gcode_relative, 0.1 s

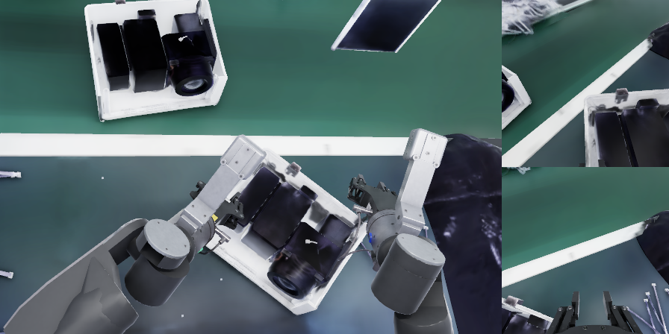R 385 -201 172, 66 -28 -69, -39 -92 0, 30. L 396 24 110, 54 -51 -67, -68 -74 1, 17. Camera 130 199 877, 37 -25 -90, -10 -97 23

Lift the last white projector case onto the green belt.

T1 G91 G1 X0.0 Y0.0 Z0.0 A0.0 B0.0 C0.0 S30.3
T2 G91 G1 X-0.4 Y-0.5 Z-0.2 A-0.3 B-0.2 C0.0 S0.0
